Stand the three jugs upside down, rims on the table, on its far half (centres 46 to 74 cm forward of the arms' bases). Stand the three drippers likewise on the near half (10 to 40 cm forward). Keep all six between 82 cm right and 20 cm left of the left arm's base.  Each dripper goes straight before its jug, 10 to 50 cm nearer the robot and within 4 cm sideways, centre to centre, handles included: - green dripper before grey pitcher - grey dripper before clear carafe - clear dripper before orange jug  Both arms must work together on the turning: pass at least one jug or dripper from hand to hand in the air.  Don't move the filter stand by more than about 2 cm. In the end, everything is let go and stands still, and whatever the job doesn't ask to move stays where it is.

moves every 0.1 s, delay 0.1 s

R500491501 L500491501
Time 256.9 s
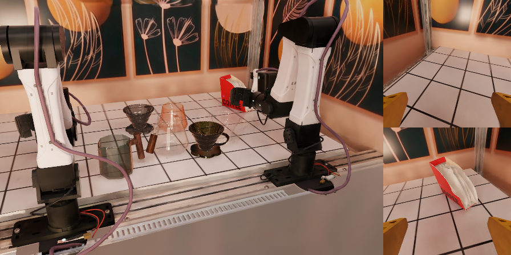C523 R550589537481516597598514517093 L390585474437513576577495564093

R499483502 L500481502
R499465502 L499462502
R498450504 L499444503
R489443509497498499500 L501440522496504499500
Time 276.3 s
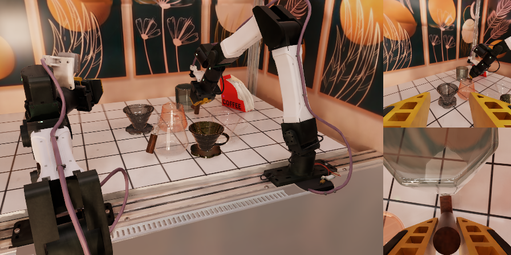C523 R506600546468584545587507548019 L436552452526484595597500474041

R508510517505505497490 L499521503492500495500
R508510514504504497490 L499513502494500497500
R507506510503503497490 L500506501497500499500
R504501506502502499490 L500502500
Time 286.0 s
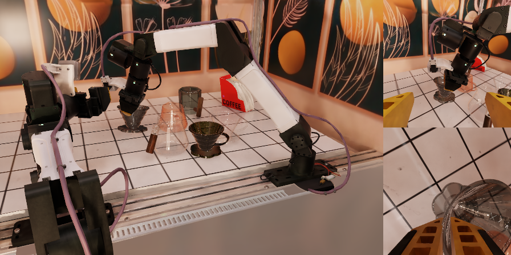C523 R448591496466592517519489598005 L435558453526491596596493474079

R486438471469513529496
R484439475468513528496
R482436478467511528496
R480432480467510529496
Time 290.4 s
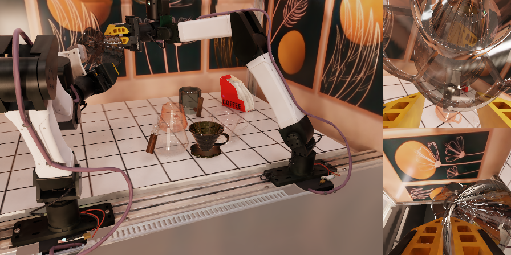C523 R439530487426500433504600495005 L440551477533481592585464462055

hold
hold
hold
L500501500500501500460
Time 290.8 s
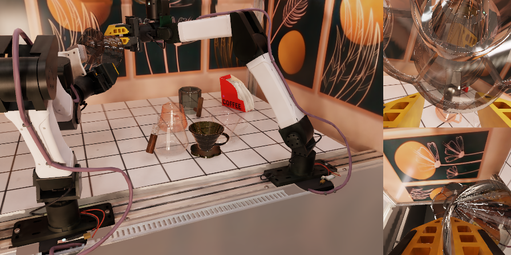C523 R439530487426500433505600495005 L440551477533481592585464462055

L500501500499501500460
L500500500500501500465
L500500499500500500484
L500500499499500499488
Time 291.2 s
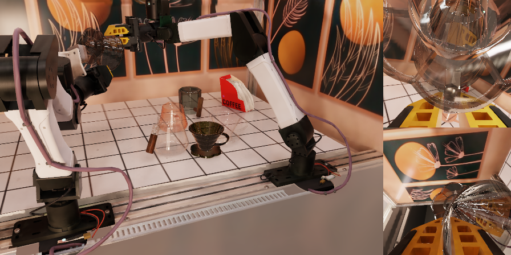C523 R439530487426500433505600494005 L440551477533481592585465462013

L500500499499500499488
L500500499499500499488
R500500501501500501538
R500500501501500501538
R500500500501500501525
hold
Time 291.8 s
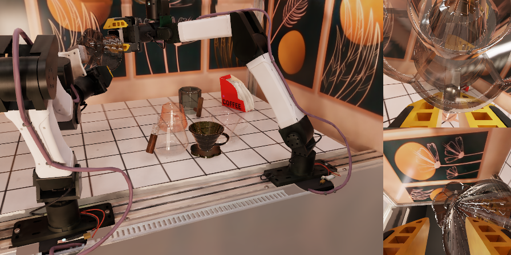C523 R439530487426500433505600494041 L440552477533482593585464462013

hold
hold
R506497506 L493499495
R513494512 L487500490
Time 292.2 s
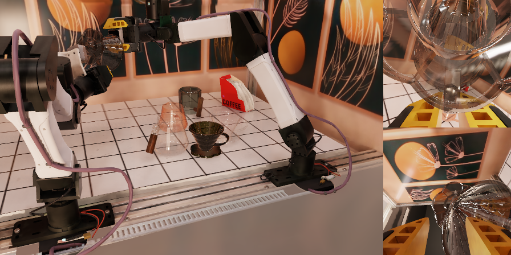C523 R439530487426500433505600495041 L440552477533482593585463462013

R522494525501502499500 L477508489496496504490
R529495534502504498500 L470521490490493506490
R523520536506509493500 L464538489481489509490
R514543532510513489500 L459551488475487511490
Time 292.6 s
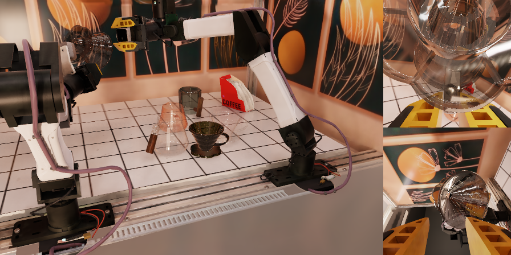C523 R444530496422502437505600497041 L431550474527484595589466469013

R509567522515515482500 L456558484470485512490
R509583519518516476500 L456561480468485512490
R514587518521515472500 L458561473466487511490
R519587519522514470500 L460562467465488510490
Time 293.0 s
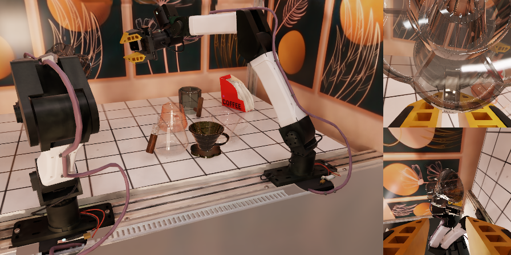C523 R447545504415521451518598510041 L415563468507510599596471496013

R525584518523512468500 L464562460464490509490
R529578517523510468500 L469561455464491508490
R534565515524507468500 L474559449464492507490
R538556514524506467500 L477557446463493506490
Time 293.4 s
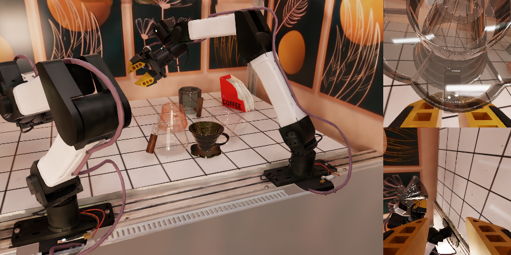C523 R453568510421553470546584528041 L401578456489541590596481521013

R542545512523504467500 L482554444464495504490
R545539508522502466500 L487551444464496502490
R545532504519499467500 L494552452469498500490
R545527501517498468500 L500552459474501498490
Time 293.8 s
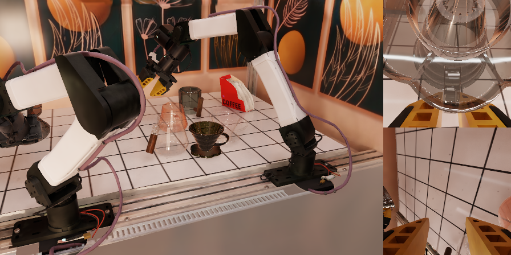C523 R463580515439578489568559543041 L393590440476566571593496536013

R542521500514498471500 L504550473483502498490
R539514500512498474500 L507551483489503496490
R534507499510497478500 L510547491493503496490
R530504499508497481500 L504535496497503499490
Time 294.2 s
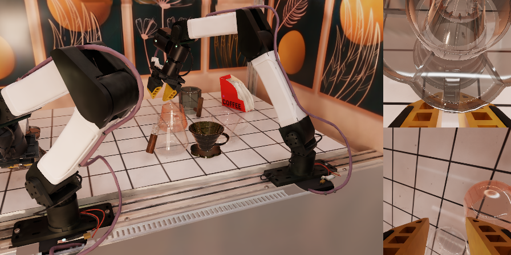C523 R472586516459591500578535552041 L393603432477578558593500537013

R522500498506498486500 L500521499
R515497497504499491500 L500513500
R509495496502500494500 L501510500
R507495495501500496500 L503511498
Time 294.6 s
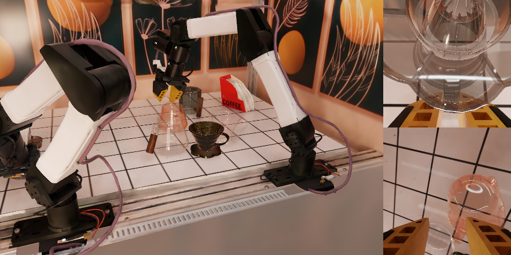C523 R477588517469595504580523555041 L393607432477579557593501536013

R506496495500500496500 L505510498
R505496495500500497500 L504506499
R504496495 L503502501
R503497497 L503501501
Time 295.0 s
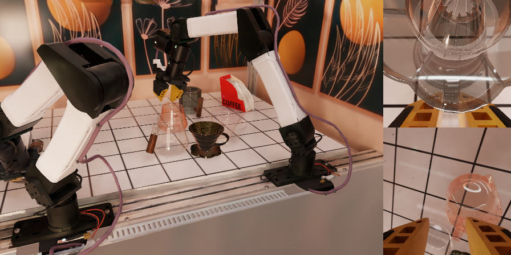C523 R478587517471595506580521555041 L393610431478579556594501535013

R501498499 L503501500
L503501500
L503501500
R500502500 L503501500
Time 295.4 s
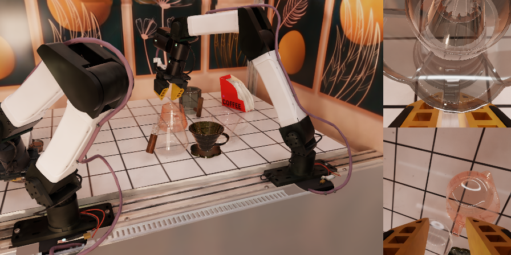C523 R479586516472596506581520556041 L393610432478579557594502534013

R499502500 L502501500
R500502500 L502501500
R500502500 L502501499
R500502500
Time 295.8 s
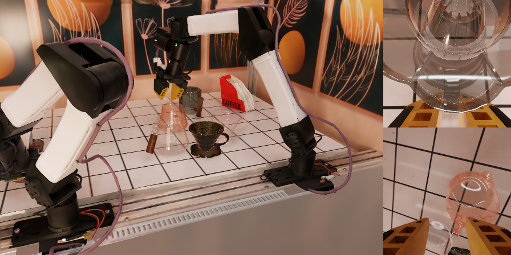C523 R478586516472596506581520556041 L393610432478579557594501534013

R500502500
R500502499
R500502499
R500502500
R500502499
R500502500
R500502500
R500502499
R500502500
R497512501 L501501499499500499540
R494522502 L501501499499500499540
R491533503 L501501500500500499531
R487542504
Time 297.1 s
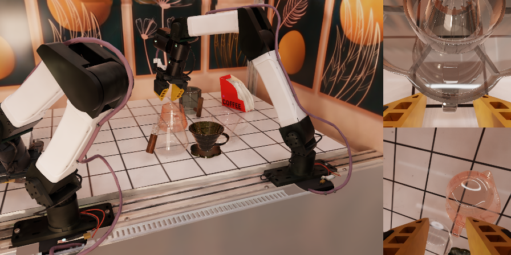C523 R479587516472596506581520556041 L394610432479579557594500534051

R486541505
R488539505
R491529505
R493521505
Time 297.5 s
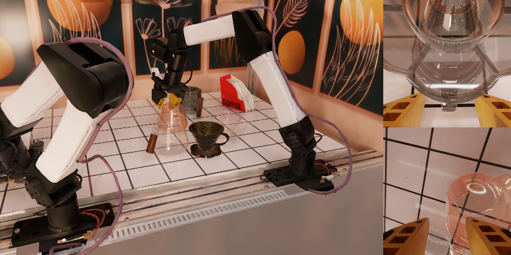C523 R477594516473596505580520556041 L394610432479579557594500534053

R494517505
R496517504
R496518503 L498499500
R498516502 L498499500
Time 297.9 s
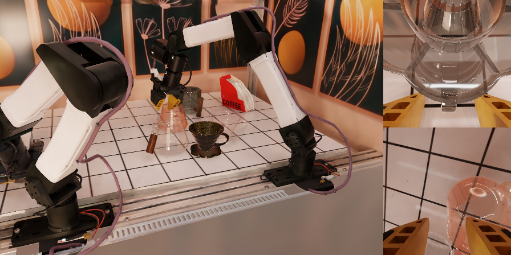C523 R475596517471596506580521556041 L394610432480580557594499534053

R499511501 L498499501
R500504500 L499499501
L499498501
L499498501
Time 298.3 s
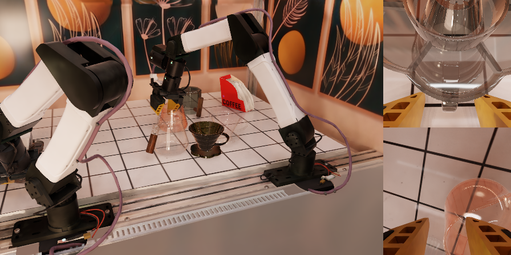C523 R475600517472596505581520556041 L394611431480580557594499535053

L499498501
L499498501
L499498501
L499498501
L499498501
L499498501
R500498500 L499498501
R500498500 L499498501
R500498500 L499498501
R500498500 L499499501
L499499500
L498499500
L499499500
hold
R500498500
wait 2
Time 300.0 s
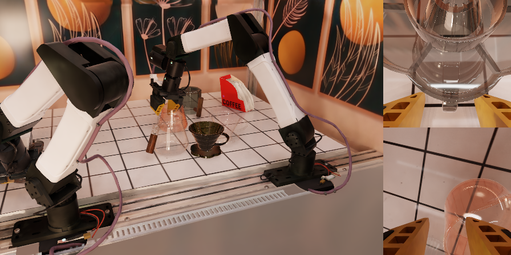C523 R475600517472596505581520556041 L394610431479579557594500534053

R500498500500500500460
R500498500500500500460
R500498500500500500481
R500498500500500500494
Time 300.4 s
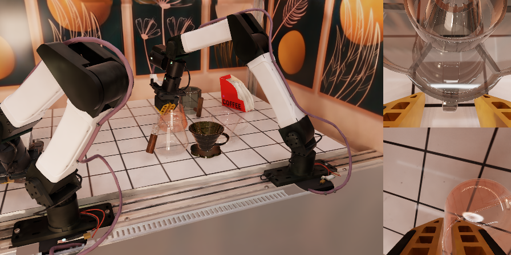C523 R475600517472596505581520556006 L394610431479579557594500534053

R500498501500500500494
R500498501500500500494
R499489501 L500495497
R498479502 L501490493
R494467503499500505494 L503482487
R490462503497501509494 L507477482498499498500
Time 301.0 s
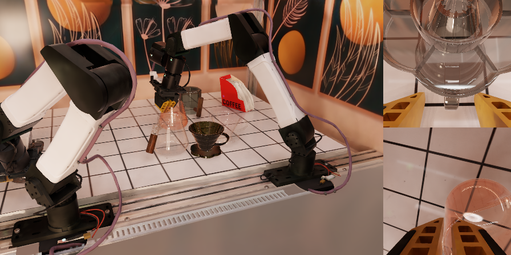C523 R475596517472596505581520556006 L393609431477578558594502534053

R482467503493501518494 L512470480498500496500
R475471504489501526494 L519468480499501493500
R468473507486501533494 L526467497503500484527
R461468513487502540494 L531468515506500477527
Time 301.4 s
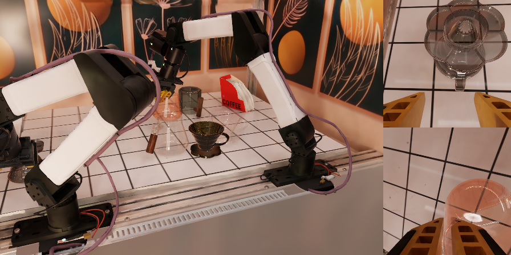C523 R470588517461592501578533553006 L392597426472577558593505537060

R456464514488501544494 L534470531509499471514
R453458512489500546494 L533472537510496468500
R451448513490500549494 L530477538508492466500
R450441515492499551494 L527478539507490465500
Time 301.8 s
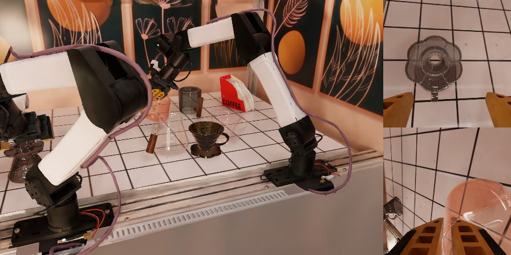C523 R463588521439579493569558542006 L398587434485574566594490532080

R452437517493499551494 L524477540507489466500
R454434517494499552494 L518476542508489468500
R455436518494499552494 L515475544509489470500
R457442518494498550494 L513474547510490471500
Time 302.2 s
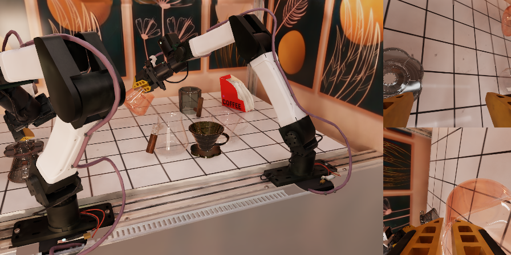C523 R448577525411544491540587528006 L408581448507569572584457534080

R463452514494497547494 L512473549511490472500
R469457509494496544494 L511472551511490473500
R480455503497495540494 L510471552512490474500
R486447495500494538494 L509472553512491474500
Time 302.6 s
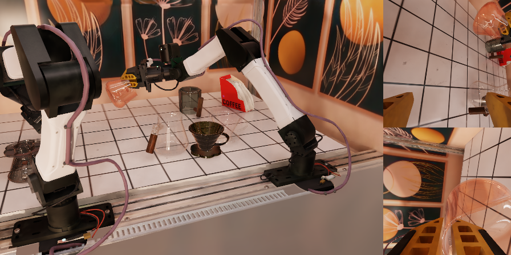C523 R437573533401510493510599514006 L414577461521560577566433534080

R494443488504493535494 L509472553512491474500
R498445486506493532494 L510475553512492473500
R503456488507495524494 L511477554512492473500
R506469490508496517494 L511479554512492473500
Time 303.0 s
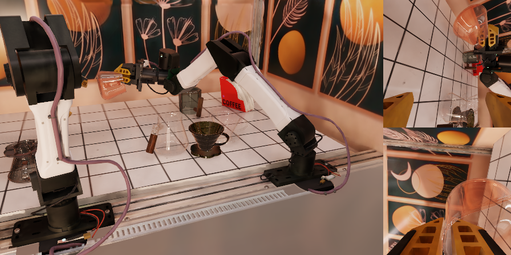C523 R432565532401486491485599507006 L419572476529546584546416530080

R506478492508497513494 L512484552512492473500
R506483494508498510495 L511487549512492474500
R505486494508498509495 L510489545511492475500
R505487495508498508495 L509488543511492477500
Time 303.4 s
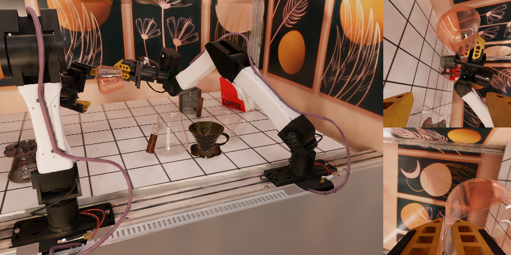C523 R432562531403480490479598507006 L425569490536531588525406523080

R504488495508499508495 L509489541510492481500
R504489496507499507495 L509490539509492484500
R504490497506500505495 L505492537507493489500
R503491498504500504495 L501490537506493494500
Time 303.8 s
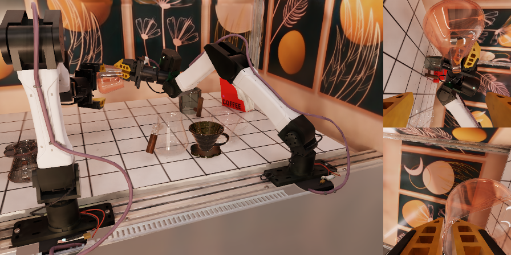C523 R433561530403477488476597509006 L431569501539519590505402518080

R502493499503500503495 L498487536506493497500
R501496500 L498487533506493499500
R501498501 L498492527504494499474
R500502502 L497497523503494499474
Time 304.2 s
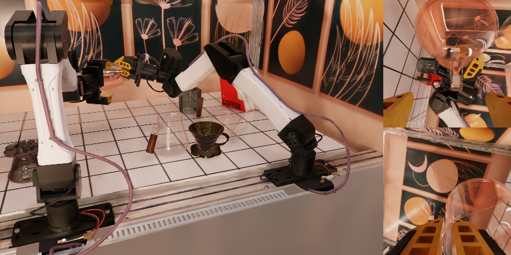C523 R433558530405473486471595514006 L435568510540514591501401515074

R500503502 L495498517502494499486
R500503502 L494498514502494499500
R500503502 L493497511502494499500
R499503501 L493497511502495499500
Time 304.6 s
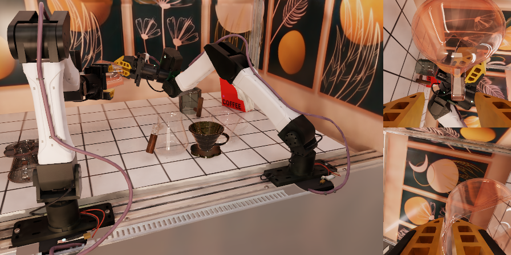C523 R433558529405473486471595514006 L436568512539514591500401515055

R499503501 L493496511502495499500
R499503501 L494497511502495500500
R500503502 L495497509502496500500
R499503501 L496498505502497500500
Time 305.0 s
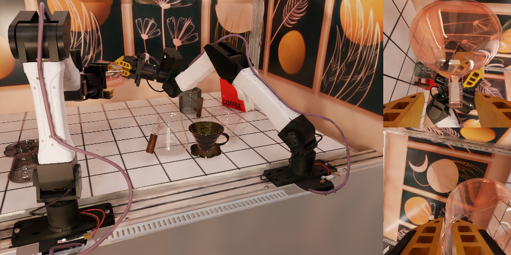C523 R433558529405473486471595514006 L435567514536513592500401514055

R499502501 L497499502
R499502501
hold
hold
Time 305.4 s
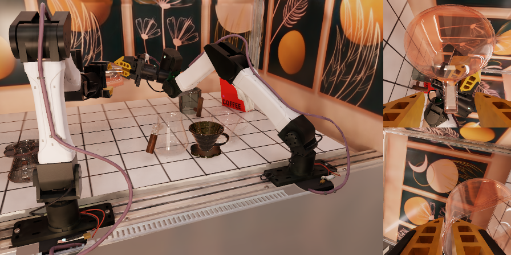C523 R433559530405473486471595513006 L434567515534511593499401512055

hold
L501502500
L501502499
L501502499
